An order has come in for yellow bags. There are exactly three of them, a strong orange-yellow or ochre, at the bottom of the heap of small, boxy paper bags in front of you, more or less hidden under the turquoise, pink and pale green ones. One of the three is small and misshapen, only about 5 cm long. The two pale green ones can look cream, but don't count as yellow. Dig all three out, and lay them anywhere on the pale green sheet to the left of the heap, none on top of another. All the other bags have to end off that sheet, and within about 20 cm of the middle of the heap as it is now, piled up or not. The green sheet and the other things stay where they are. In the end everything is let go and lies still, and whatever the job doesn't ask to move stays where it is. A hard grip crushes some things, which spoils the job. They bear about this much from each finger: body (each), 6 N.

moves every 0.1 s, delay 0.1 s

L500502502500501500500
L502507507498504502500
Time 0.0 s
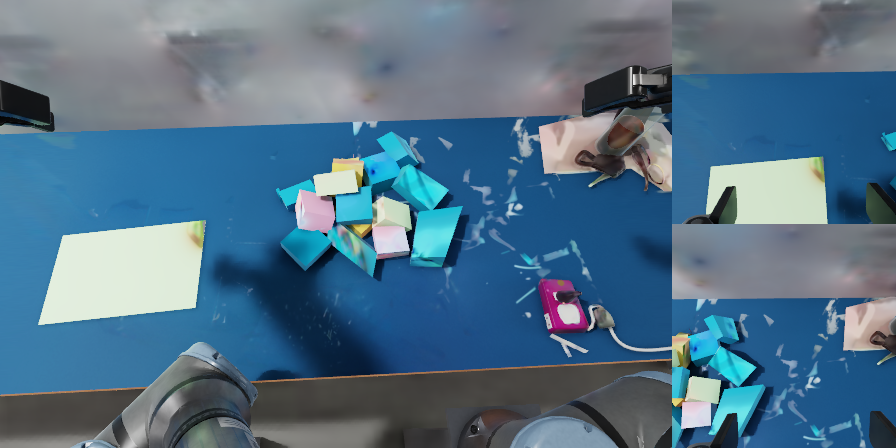C564 R583589332500587549600498504088 L412589325498588548600500505088

L505515516496510504500
L510526528493516507500
L517538540491523510500
L528550552489529514500
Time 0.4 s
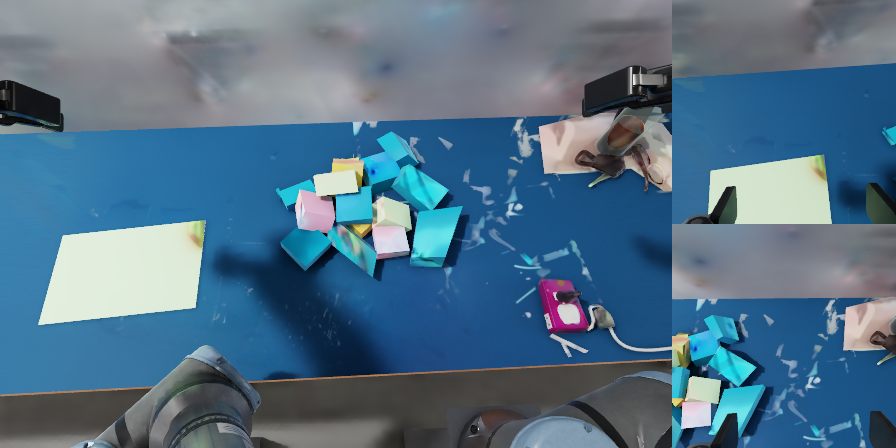C564 R583589332500587549600498504088 L413592328498589545600503498088

L542562561488534517500
L560573568488539520500
L579583570489543522500
L567567553492534518500
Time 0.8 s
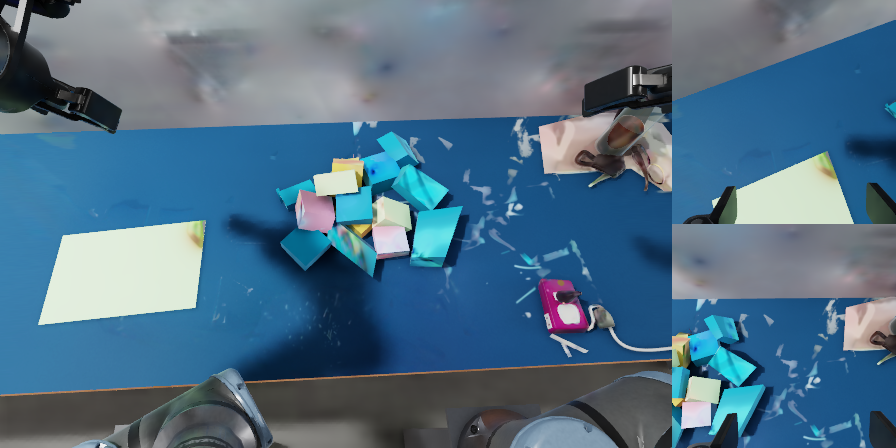C564 R583589332500587549600498504088 L421606342498593537595514471088

L581572550493535519500
L596578543494537521500
L579562532495529517500
L595570527496533519500
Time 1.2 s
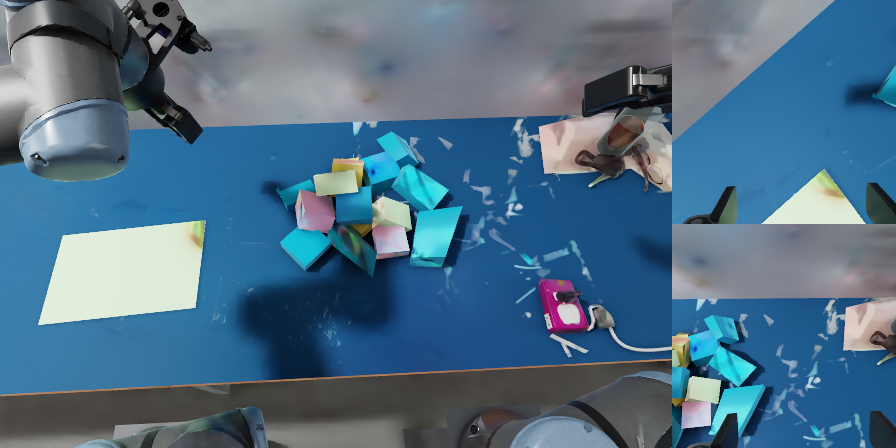C564 R583589332500587549600498504088 L440624356493595532578525443088

L606575518497534520500
L587560511498528516500
L597565503499530517500
L600566494500530518500
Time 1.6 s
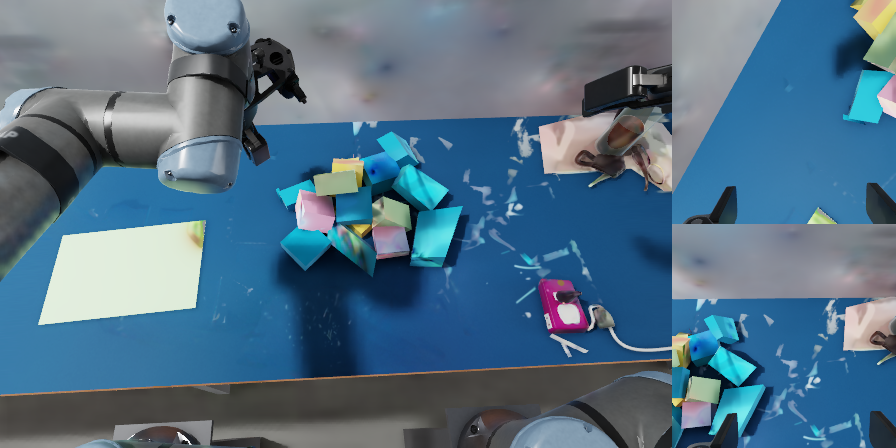C564 R583589332500587549600498504088 L463640361487594532555534424088

L604568487501531518500
L600565481502529517500
L586556478502525515500
L564542480502519511500
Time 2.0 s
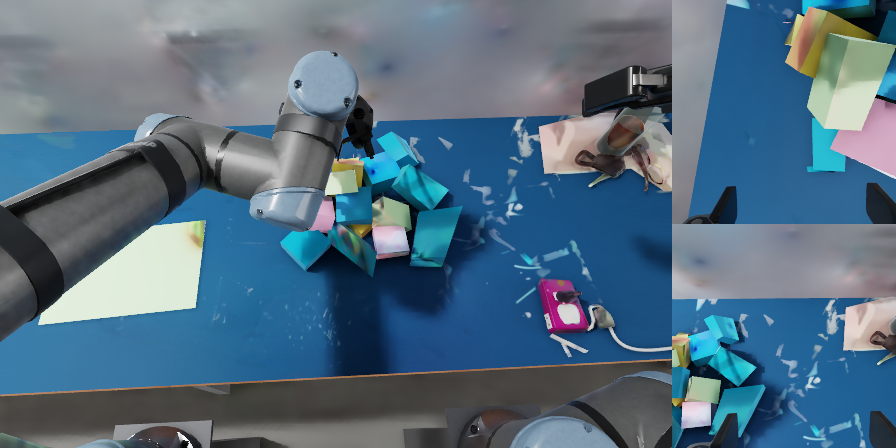C564 R583589332500587549600498504088 L487655359481592536530540413088

L541528486501512507500
L524516491501507504500
L512509495500504502500
L506505498
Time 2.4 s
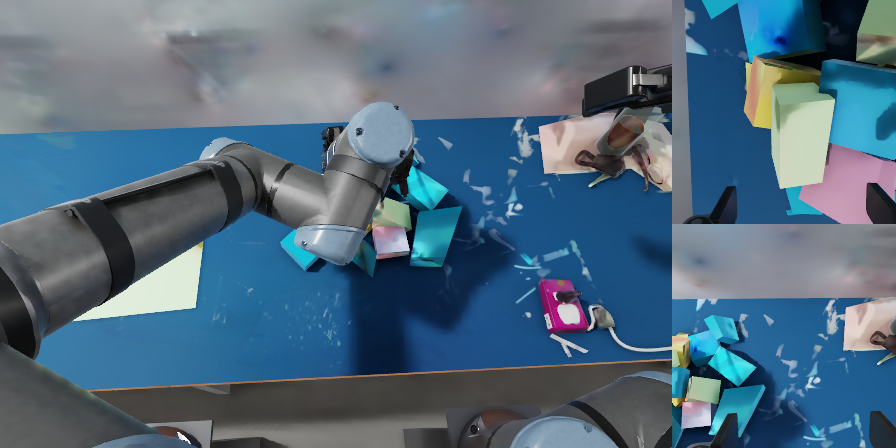C564 R583589332500587549600498504088 L499663356480590539516543411088

L502503499
hold
hold
hold
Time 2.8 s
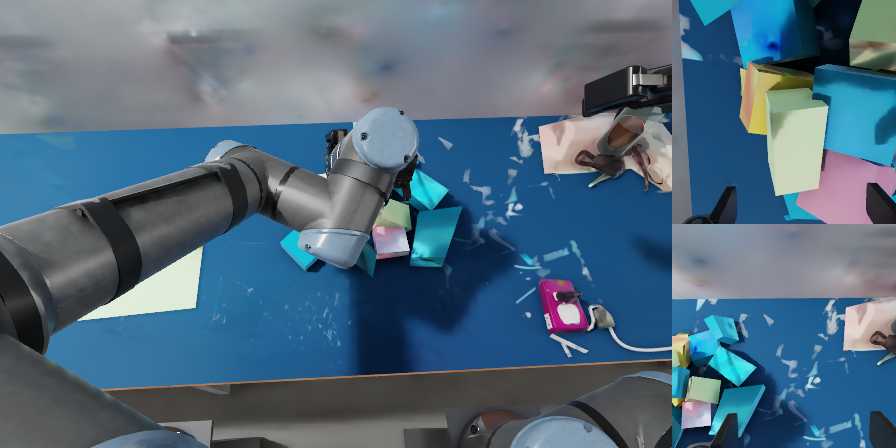C564 R583589332500587549600498504088 L500664355480590539514543411088

hold
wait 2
L500504503500497505466
L500509506499495510466
L500514508498493514466
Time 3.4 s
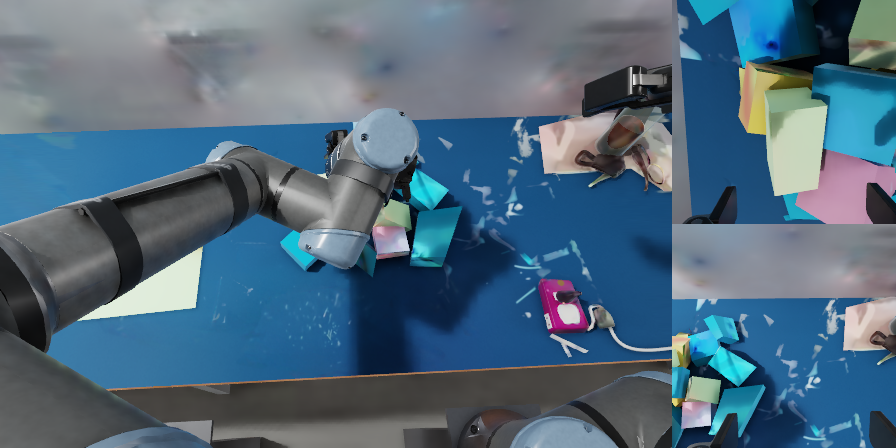C564 R583589332500587549600498504088 L500665355478589539514543411088

L498517510498494512490
L496519510499495509479
L494520510499497505493
L493520510
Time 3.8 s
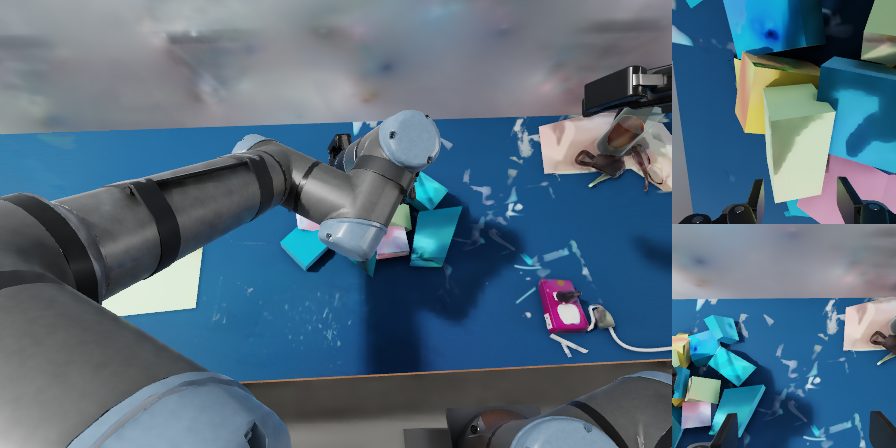C564 R583589332500587549600498504088 L499669357468587536514543411054

L493520510
L493519510
L493517508
L494515506
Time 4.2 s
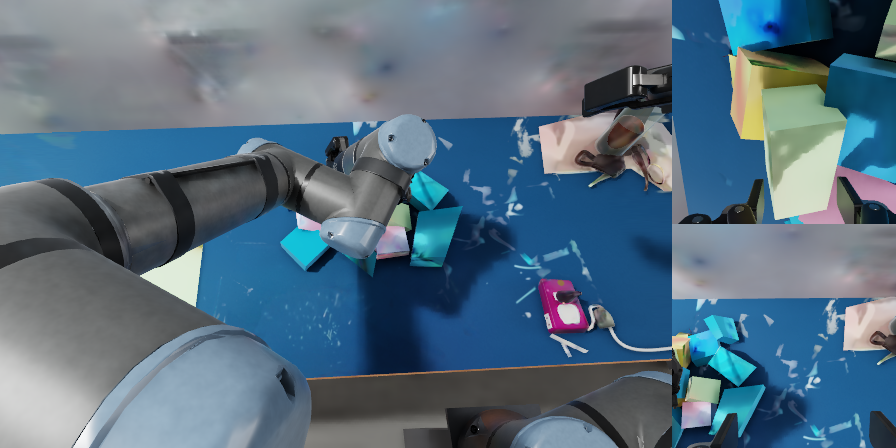C564 R583589332500587549600498504088 L498673360466587536515542411054

L496510504500500500469
L498506502500500500469
L499503501500500500469
L499502501
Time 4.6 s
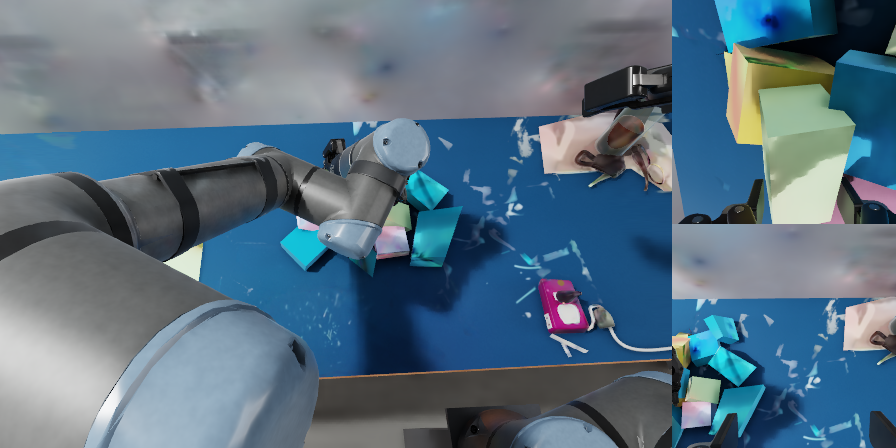C564 R583589332500587549600498504088 L496676361466587536515542411047

L500501501500500500482
L500501500500500500487
L500501500500500500487
L500501500500500500487
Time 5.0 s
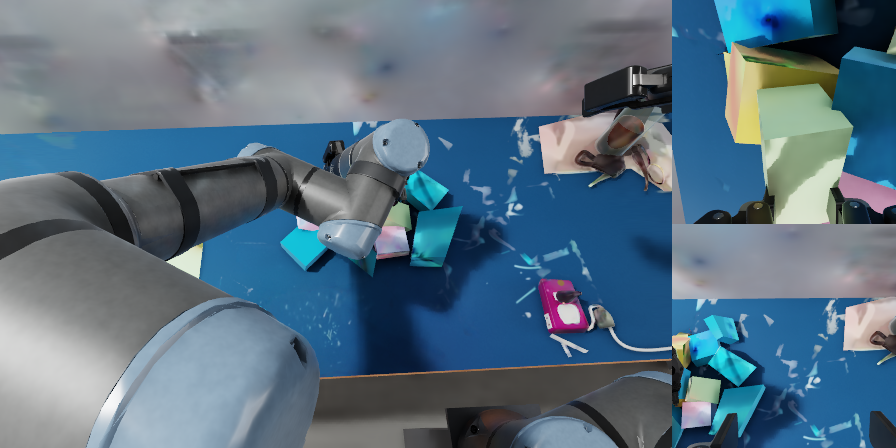C564 R583589332500587549600498504088 L496676361466587536515543411036

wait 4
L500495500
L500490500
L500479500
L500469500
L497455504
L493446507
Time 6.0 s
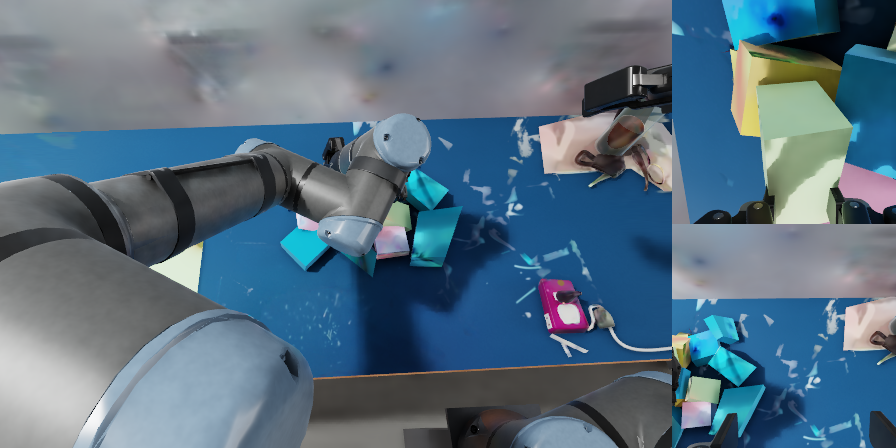C564 R583589332500587549600498504088 L496673361466587536514542411036

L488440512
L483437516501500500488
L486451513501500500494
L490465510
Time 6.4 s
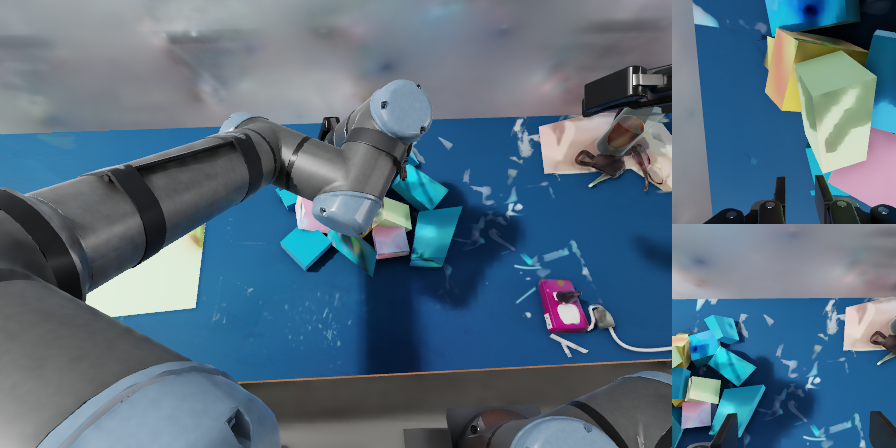C564 R583589332500587549600498504088 L494660363466587536514543411023

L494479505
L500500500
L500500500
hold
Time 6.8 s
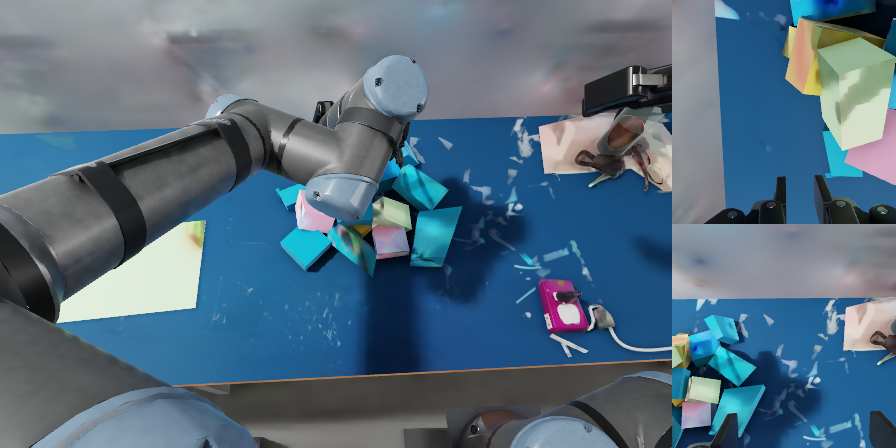C564 R583589332500587549600498504088 L492654365466587536514543411023

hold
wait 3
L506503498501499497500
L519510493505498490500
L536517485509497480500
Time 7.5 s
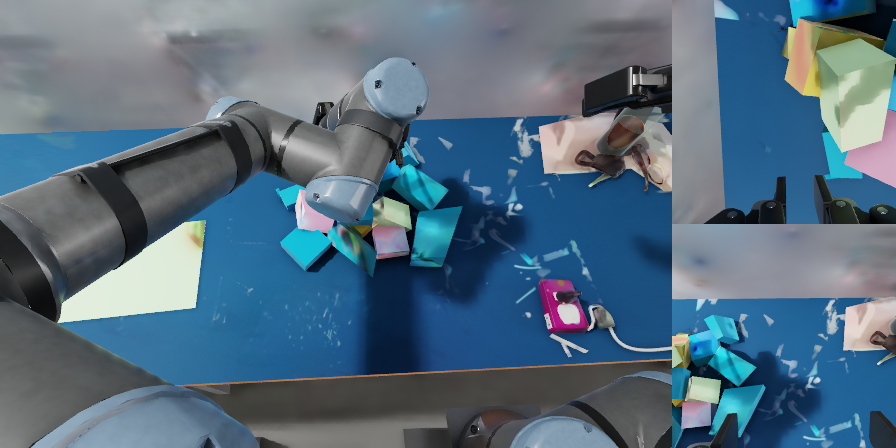C564 R583589332500587549600498504088 L492655365466587537515543411023

L551521478512496472500
L557519473513496468500
L551514475511497471500
L536509481507498479500
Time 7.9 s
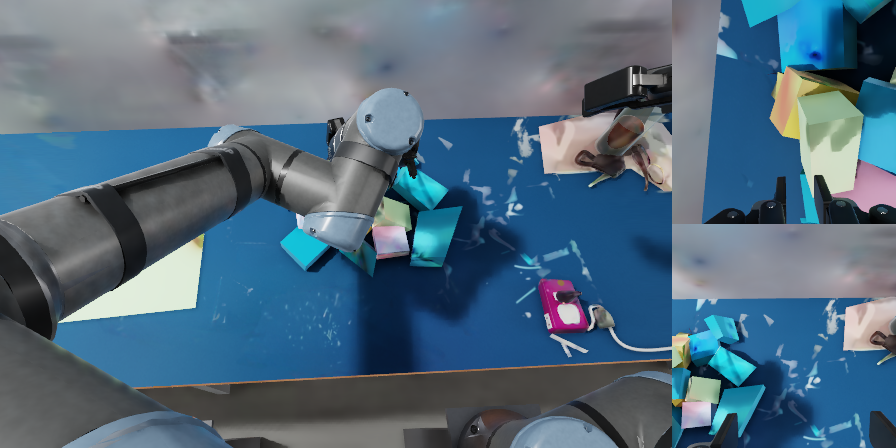C564 R583589332500587549600498504088 L503660361482588544526547416023

L522504488504499487500
L512501493502499493500
L506500497501500497500
L503499499
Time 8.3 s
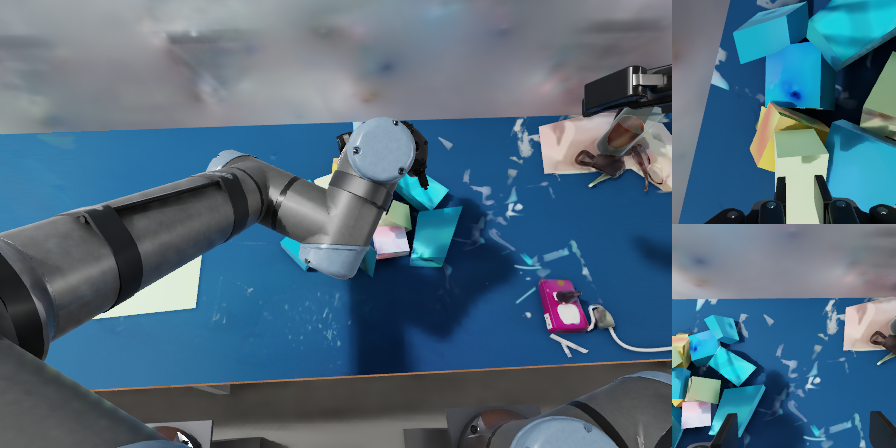C564 R583589332500587549600498504088 L509662357494588547534547418023

hold
hold
hold
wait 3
L499503502500500500530
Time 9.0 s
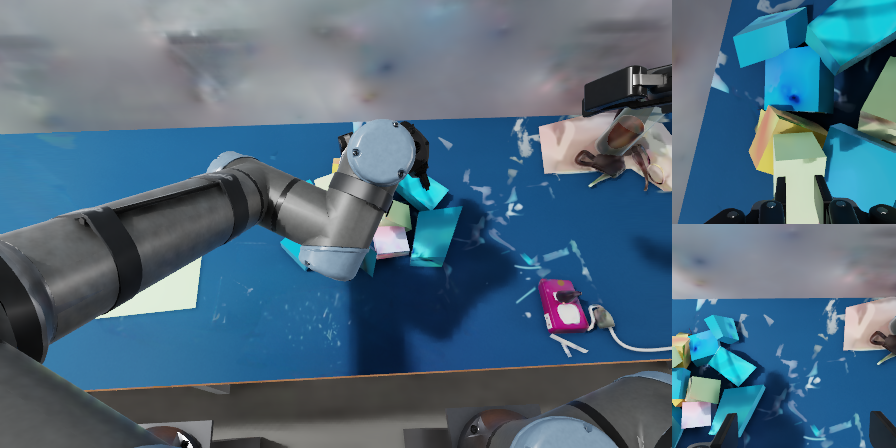C564 R583589332500587549600498504088 L510662357495588548534547418023

L499506503499501500530
L499511506499501500530
L499517509499501500530
L499519510500500500517
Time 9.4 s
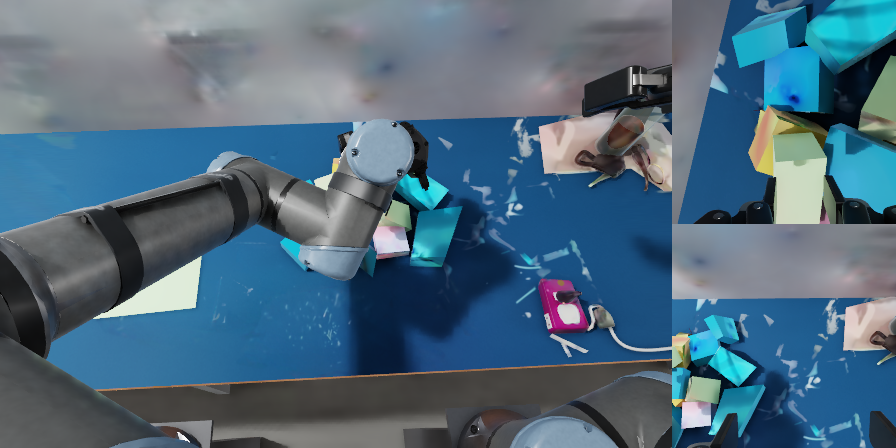C564 R583589332500587549600498504088 L510663357495588548534546418043

L499520511
L499521512
L498522512
L498521512
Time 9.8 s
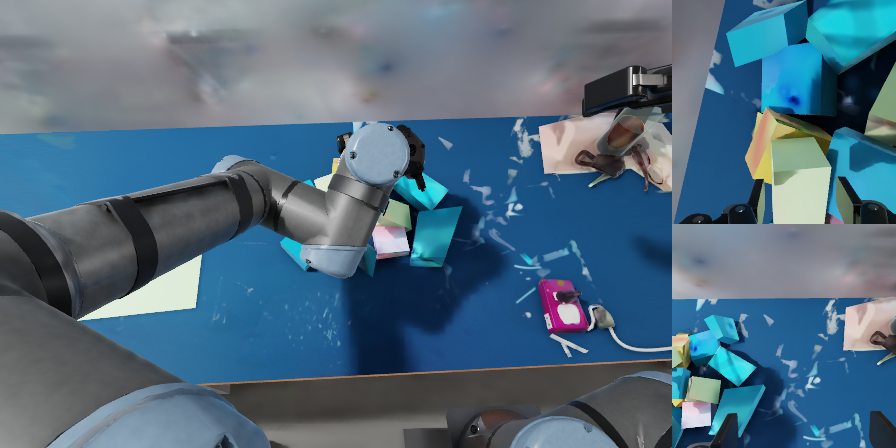C564 R583589332500587549600498504088 L510667360495588548534546418053

L499518510
L499515509
L499511506500500499469
L499507504500500499469
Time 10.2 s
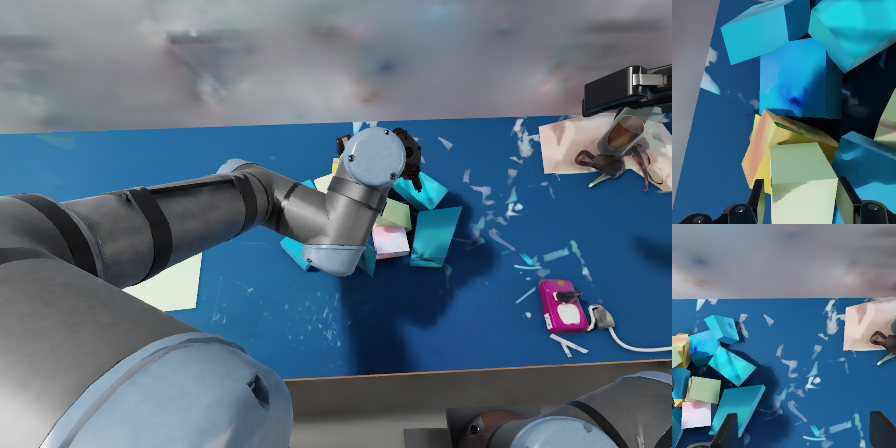C564 R583589332500587549600498504088 L509671362495588548534547418053

L499504503500500500469
L499503501
L499503500499500500482
L499502500499500500487
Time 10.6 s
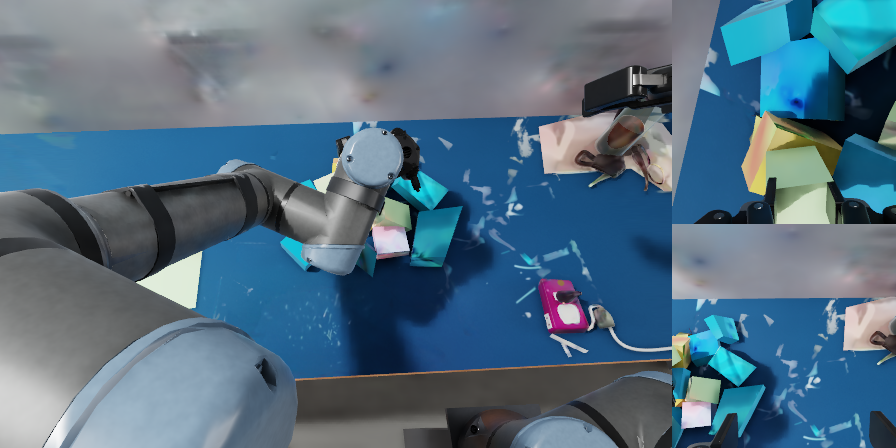C564 R583589332500587549600498504088 L509672363495588548534547418035

L499502500499500500487
L499502500499500500487
L499502500
L500502500
L500502499
L500502499
L500497498
L500492497
L500481496
L500471495
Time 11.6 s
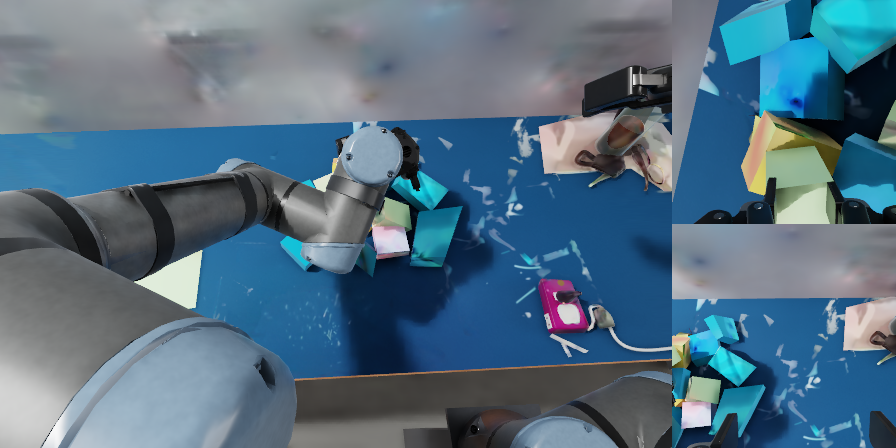C564 R583589332500587549600498504088 L509672363495588547534546418035

L497457498
L494448501
L489442508
L485439514
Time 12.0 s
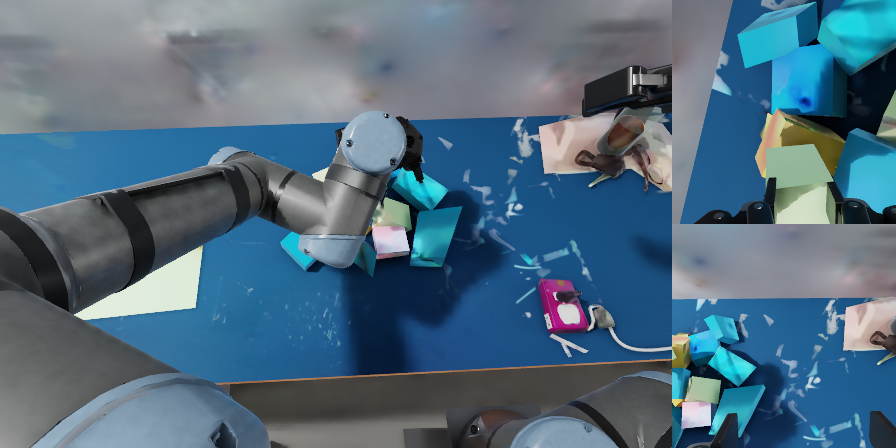C564 R583589332500587549600498504088 L509663362495588547534546418035

L487452513
L490467510
L494480506
L497490503
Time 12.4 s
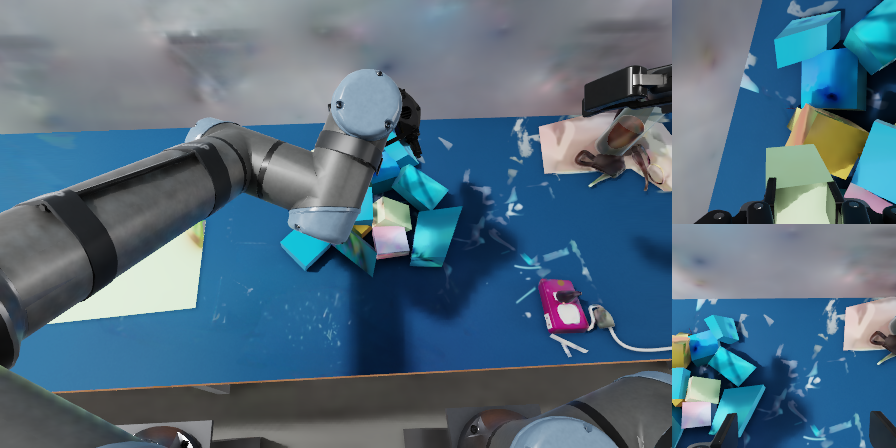C564 R583589332500587549600498504088 L506652365495588547534546418035

L499494501
L499497500
hold
hold
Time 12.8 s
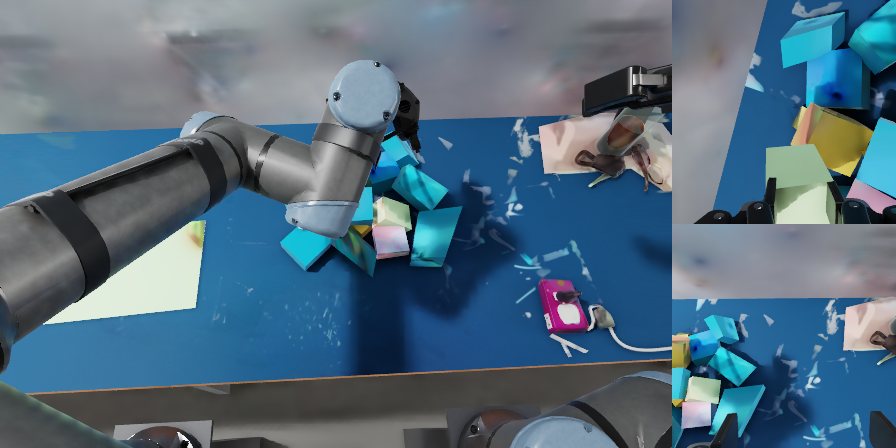C564 R583589332500587549600498504088 L505650365495588547534546418035

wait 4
L500503502499500500490
L497508508495498501490
L493516517490497502490
L487525526484495503490
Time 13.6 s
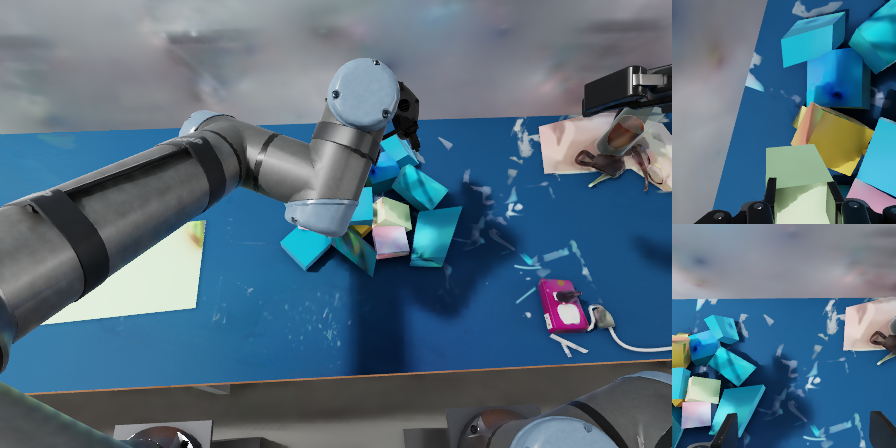C564 R583589332500587549600498504088 L505650366495589546534545417035

L481533533478493503490
L475538537473491503490
L470541537470489502490
L466541534468488502490
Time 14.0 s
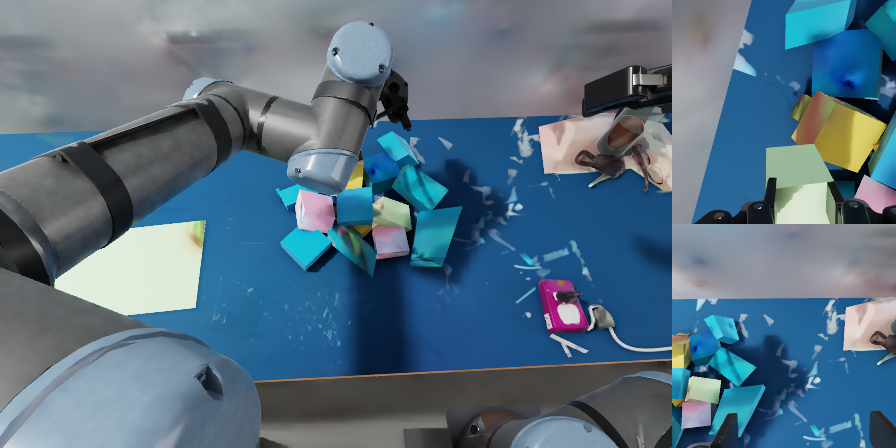C564 R583589332500587549600498504088 L501657373491595531537532413035

L464538530469488501490
L465534524471489501490
L469528518475490501490
L477520512481492500490
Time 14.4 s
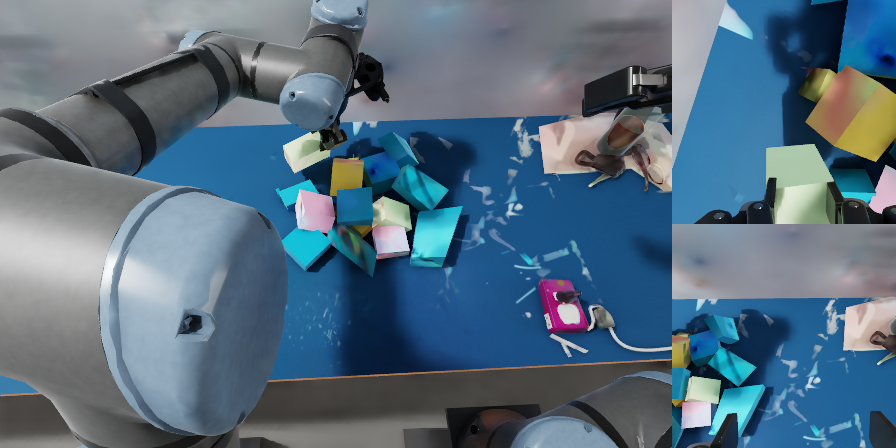C564 R583589332500587549600498504088 L493666381488599505546509412035

L485513507487495500490
L491508504492497500490
L495504502496498500490
L498502501
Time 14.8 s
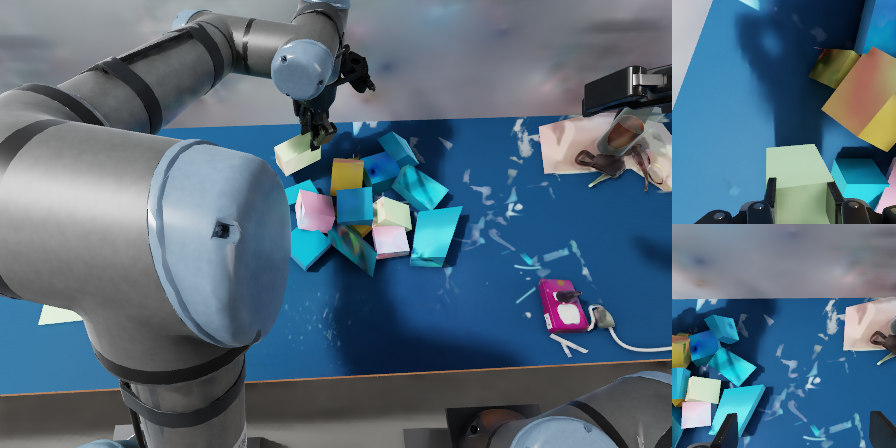C564 R583589332500587549600498504088 L488670383488599491550498414035

L499501501
hold
L500507501
L500513500
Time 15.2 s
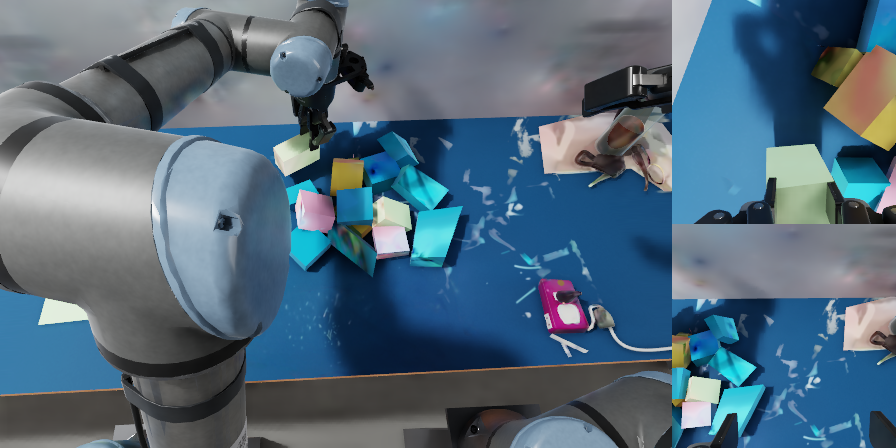C564 R583589332500587549600498504088 L488670383488599490551497414035

L500518500
L500522500
L500524499
L500525499
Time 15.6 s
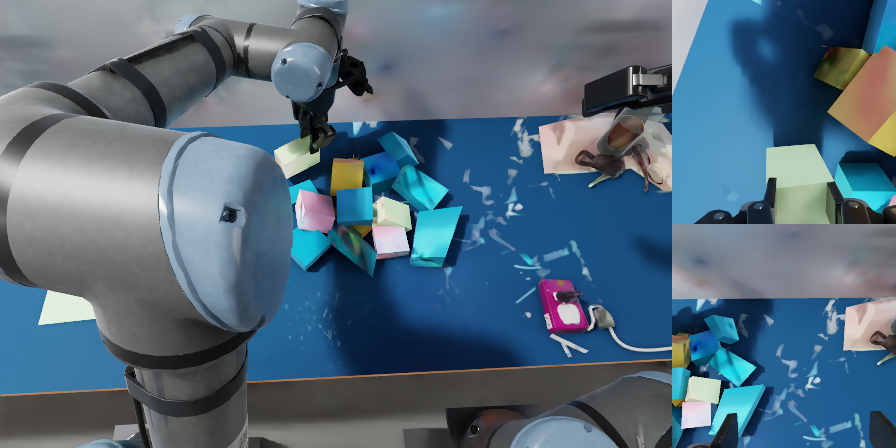C564 R583589332500587549600498504088 L488674383488599490551497414035

L500523499
L500520499
L500517500
L500512500500501500518
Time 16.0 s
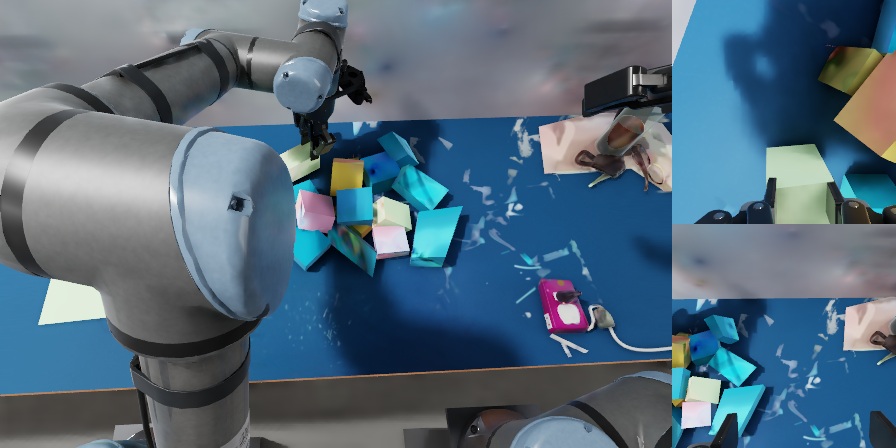C564 R583589332500587549600498504088 L488679383488599490551497414035

L500508500500501500518
L500504499500501500518
L500502499500500500518
L500502499500500500511
